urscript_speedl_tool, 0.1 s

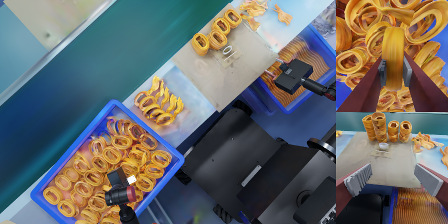R 487 1393 263, -56 64 52, 68 0 74, 70. L -177 1377 -249, 8 100 5, 42 1 -91, 16. Camera 1530, 0 100 4, 100 0 0

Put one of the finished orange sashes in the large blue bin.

speedl(in_tool([0.000, 0.000, 0.000, 0.00, 0.00, 0.00]), a=5) # right
rq_move(0) # right
speedl(in_tool([-0.022, 0.018, 0.065, 0.00, 0.00, 0.00]), a=5) # left
rq_move(255) # left
